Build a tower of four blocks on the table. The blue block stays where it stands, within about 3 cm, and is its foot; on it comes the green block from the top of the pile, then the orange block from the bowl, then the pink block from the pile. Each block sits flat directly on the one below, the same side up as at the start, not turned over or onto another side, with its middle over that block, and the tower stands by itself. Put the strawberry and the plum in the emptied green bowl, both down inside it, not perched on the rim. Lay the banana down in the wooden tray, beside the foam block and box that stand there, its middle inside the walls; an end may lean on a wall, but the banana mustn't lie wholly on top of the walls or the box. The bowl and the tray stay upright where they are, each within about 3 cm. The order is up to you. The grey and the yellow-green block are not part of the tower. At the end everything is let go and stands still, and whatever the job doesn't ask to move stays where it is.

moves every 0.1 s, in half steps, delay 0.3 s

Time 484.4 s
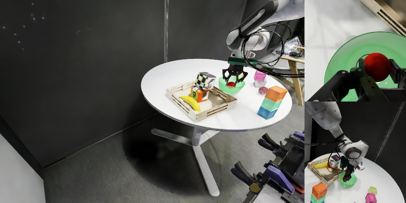C535 R614619455494599486409500541043e628492362

R500526504
R503526505
R503526505
R503524505
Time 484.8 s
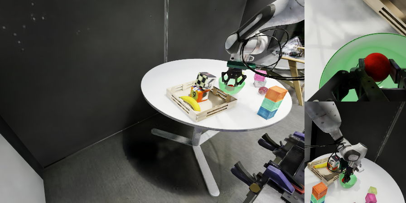C535 R613623454494599486409500541043e627494363

R503518505
R501512506
R502508508
R502506508
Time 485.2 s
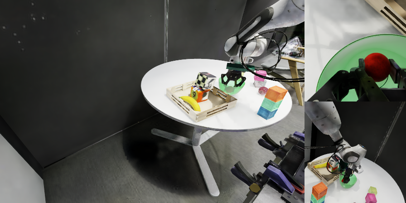C535 R613626454494599486409500541043e627495363

R504506507
R503506505
R505506504
R504504502
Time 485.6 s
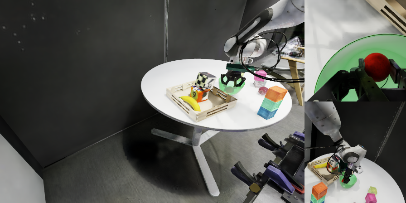C535 R613627454494599486409500541043e627496364

R504502502
R504500502
R503498501
R504498500
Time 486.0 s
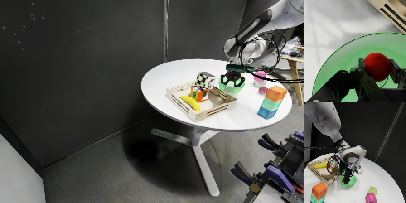C535 R613627455494599486409500541043e627496364

R504498500
hold
hold
hold
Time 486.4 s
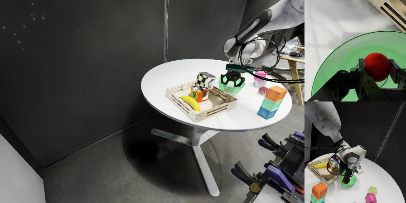C535 R613627455494599486409500541043e627497364

hold
hold
hold
hold
hold
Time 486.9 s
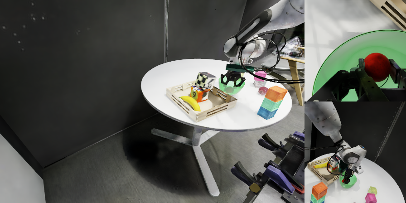C535 R613627455494599486409500541043e627497364

R501500497498502501514
R501500497498500501509
R501500497498500501509
hold
hold
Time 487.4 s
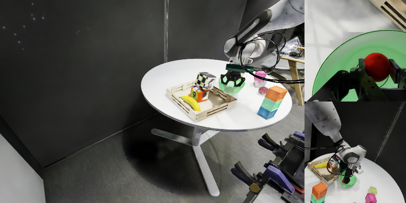C535 R613627455494599486409500541046e627497364

hold
R503476501
R505452504
R508412509
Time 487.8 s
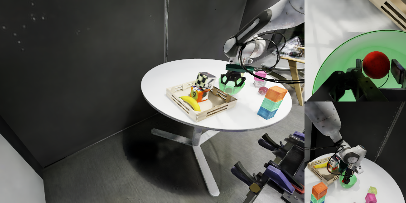C535 R613627455494599486409500541052e627496364

R511378512502498499500
R531358510503496498500
R547352506506492499500
R569384495506490499532
R583418485506488499532
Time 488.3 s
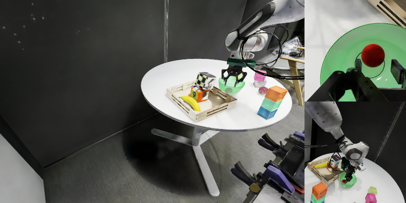C535 R615618458494599487409500541052e628493362

R589450475503488498529
R592480468503486498520
R591496466504486500510
R588504468506484499500
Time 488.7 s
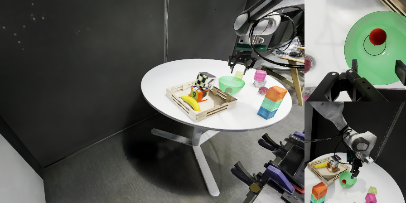C535 R624600461496599491408500540068e631485358

R590512472509484500500
R588516473511484499500
R586518474511484499500
R585522475511486499500
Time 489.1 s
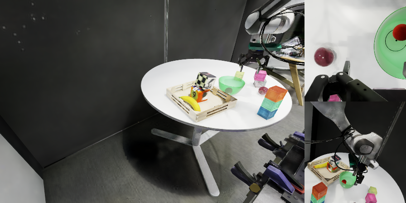C535 R639600458498600491407501536083e635482356

R578522476509486500500
R568520478509486500500
R556516482509488500500
R533508486507490501500
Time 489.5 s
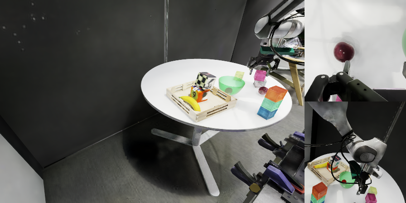C535 R652604456499600494405501532083e640481355

R522510490507490501500
R514514492507490501500
R514516492507492501500
R514518492507492501500
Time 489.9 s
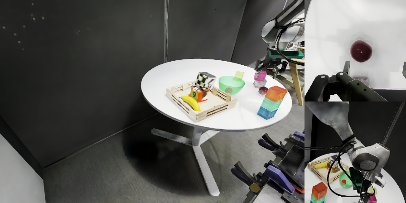C535 R661607454500600496405501530083e643481355

R513518495505492501500
R514518497505492501500
R513518499505492501500
R512520500507494501500
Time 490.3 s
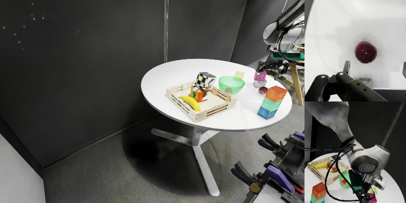C535 R664609453500600497404501528083e643481355

R507516501507494501500
R503512501505494501500
R498508501505494501500
R498504501505494501500
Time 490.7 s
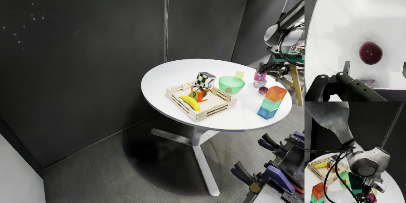C535 R666611453501600497404502528083e644482356

R499504503505494501500
R498504501505494501500
R497504499504496502500
R496502498
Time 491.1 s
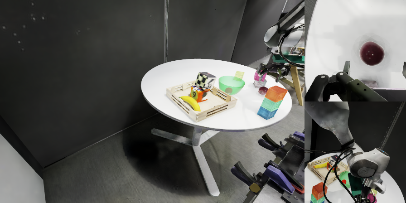C535 R666612453501600497404502527083e644482356

R495500499
R496498500
R496496500
R496496500
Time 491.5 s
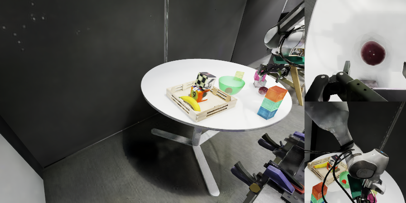C535 R667612453501600499403502525083e644482356

R497496499
R497496499
R500496500
R500496500
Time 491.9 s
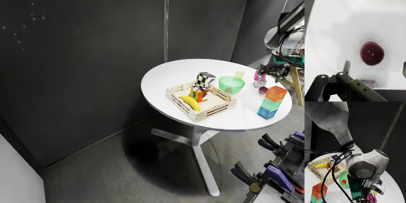C535 R666613453500600499403500525083e645482356

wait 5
R500516496
R500534496
R500552496
R501562502
R504566507
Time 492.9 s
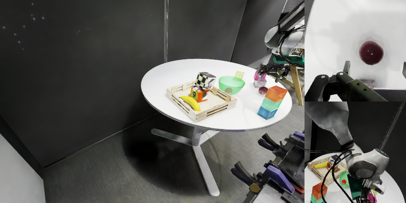C535 R666612453500600499403500525083e645482356

R504556511
R505548513
R504540516
R505536518
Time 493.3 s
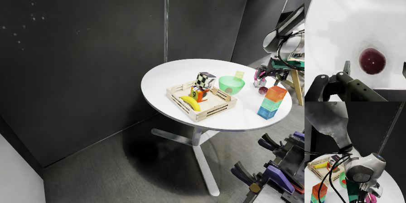C535 R665619451499600498403500526083e645484358

R505534518
R506534519
R505534520
R505534520
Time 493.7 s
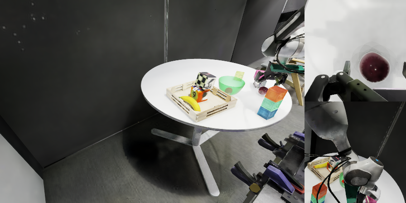C535 R665623450500600498403500526083e645486359

R506528522
R506522522
R506518522
R506514522
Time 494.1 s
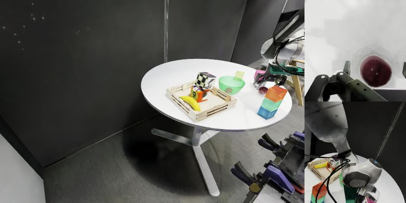C535 R665626450499600498403500526083e645487360

R506514522
R505514520
R505514518
R502512512
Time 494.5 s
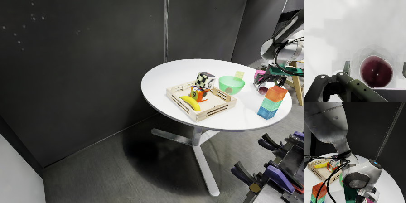C535 R665626450500600498403500526083e645488360

R502508508
R502502503
hold
R501496497
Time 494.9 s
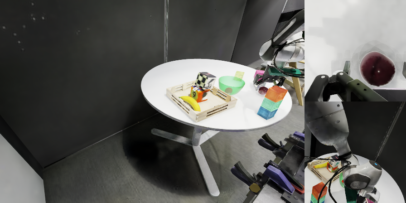C535 R666628452500600499403500525083e645490362

R500496496
R500496496
R500496496
R500496496
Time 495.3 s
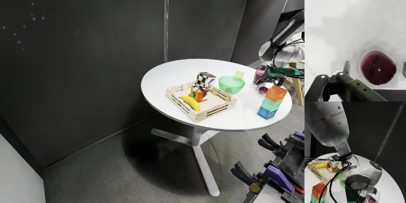C535 R666629453500600499403500525083e645491362

R500496496
R500496496
R500496496
R500496496
R500496496
R500496496
R500496496
R499498494
R499498494
R500500496
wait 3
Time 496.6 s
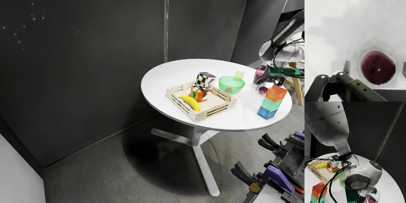C535 R666628453500600499403500525083e645491362

R500500500500500500460
R500500500500500500460
R500500500500500500460
R500500500500500500460
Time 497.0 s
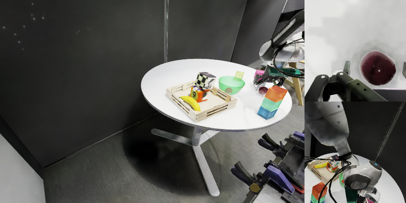C535 R666628452500600499403500525083e645490362

R500500500500500500460
R500500500500500500460
R499500498500500500460
R500500500500500500460
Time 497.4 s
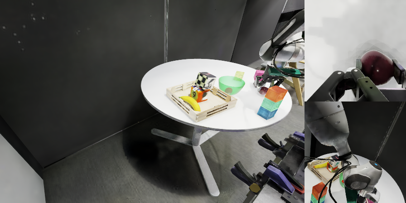C535 R666628452500600499403500525051e645490362

R500476500500500500460
R498452501
R485414502506500499490
R472384500508500498490
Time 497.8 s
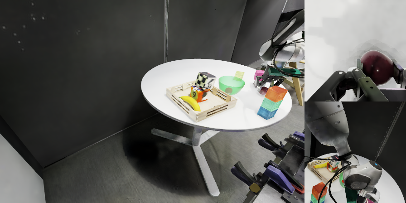C535 R666628452500600499403500525050e645490361

R440374500510500497490
R414376498511500496490
R401404496510502494490
R403430495510504494490
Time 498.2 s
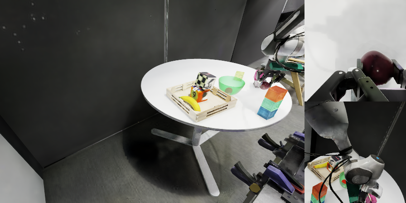C535 R664618455500600504403499524050e644485358

R414452498511504491490
R422468505513504490490
R425476510513504490490
R423478514514506492490
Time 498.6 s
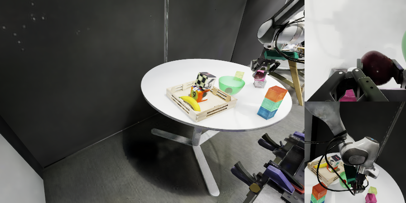C535 R649603456500600510403498523050e638475350

R419490519514506492490
R418500521516504491490
R419508523516504491490
R431534528516504491490
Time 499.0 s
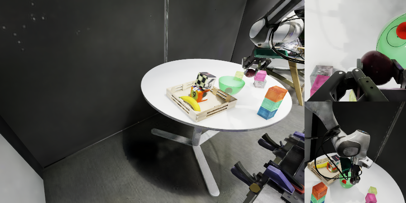C535 R636599457502599515403498523050e632472347

R443558533514504492490
R456578536514504492490
R476596539511504491490
R489598541511504491490
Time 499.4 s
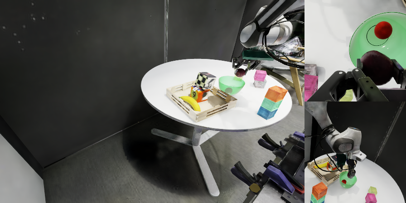C535 R622599458503598521403498523050e627473347

R497592543509504492490
R500576544510502494490
R499564542509502495490
R497552539507502496490
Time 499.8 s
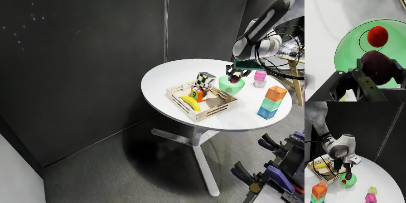C535 R618611459505597525403499524050e622479351

R496544537505504497490
R496536534
R495534532
R497532532
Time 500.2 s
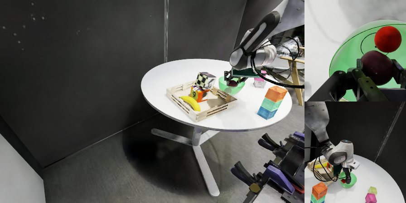C535 R618620461507596527403500524050e620485355

R496532530
R498532529
R498530529
R497524527
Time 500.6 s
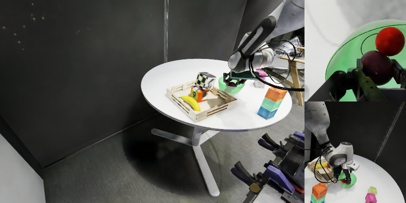C535 R618623462507596527403501524050e620488357

R494518526
R493514525
R493514525
R493514525
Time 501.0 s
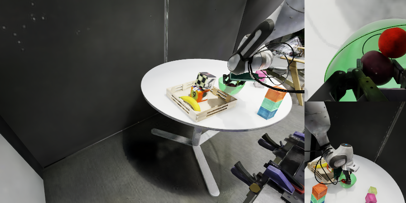C535 R619625462508596527403501524050e619489358

R496514521
R497512515
R498506508
R498502504
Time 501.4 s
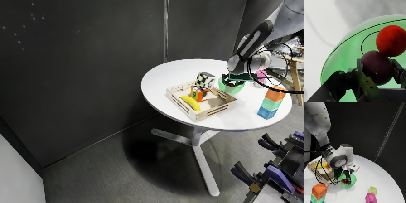C535 R618626464508596528403501525050e619490359

hold
R500500496
R500500496
R499500494
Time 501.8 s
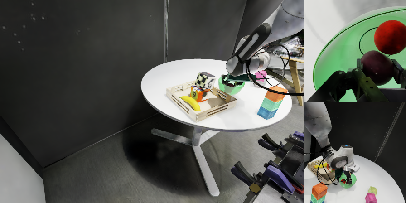C535 R618627466508595529403500526050e619492360

R499500494
R499500494
R499500494
R499500494
R499500494
R499500494
R499500494
R499500494
R500500496
R500500496
R500500496
R500500496
R500500496498500501514
R500498496498500501512
R500498496498500501512
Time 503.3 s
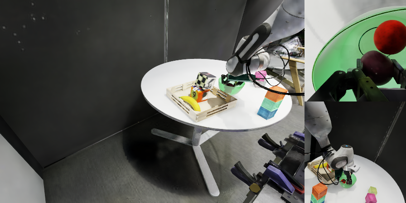C535 R618627466508595529403500526050e619493360

R501496497500500500507
R505490504
R505488509
R505488509
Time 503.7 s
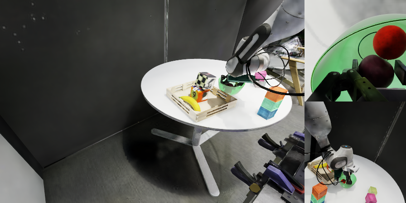C535 R617628465508596528403500525061e619492360

R506492506
R505496504
hold
hold
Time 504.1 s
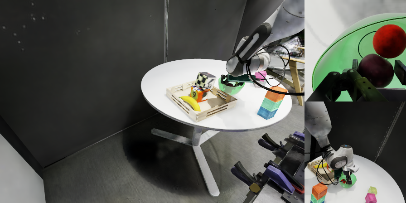C535 R618627465507596528403500526061e619492360

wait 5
R496478493
R495454487
R495414475497500499500
R498382464494500501500
R524364466489504504500
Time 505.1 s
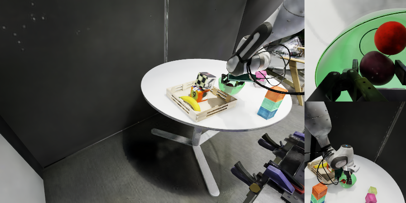C535 R618626466508595529403500526061e620491359

R550360471485508506500
R575386482483508507527
R588416496483508507527
R586444506483508507525
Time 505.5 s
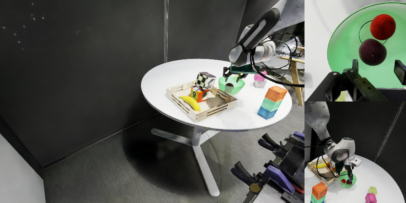C535 R619612464508596527404500527061e621483354

R583464520484508509515
R576476533484508509506
R571480540484508509500
R572486549485508511500
